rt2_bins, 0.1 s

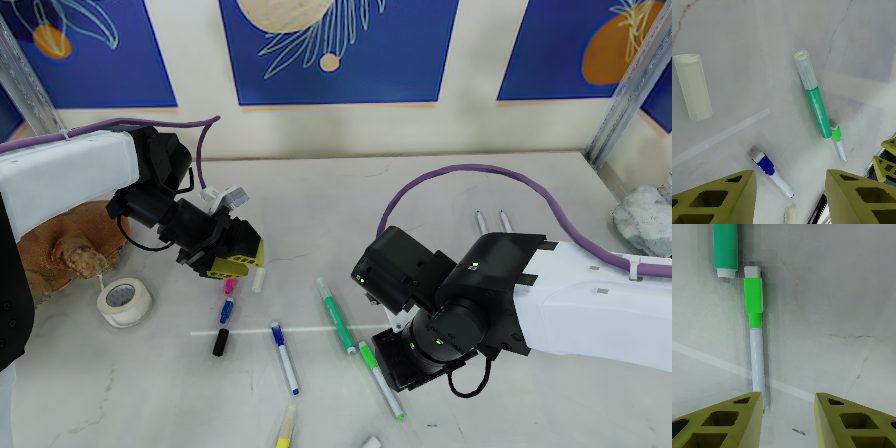R 253 -60 67, 21 9 -97, 38 -92 0, 26. L 401 152 92, -10 -68 -73, -9 -72 69, 34. Camera 40 38 560, 68 -3 -73, -4 -100 0

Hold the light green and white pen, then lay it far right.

0 126 130 123 128 128 131 185 128 128 128 129 128 128 161
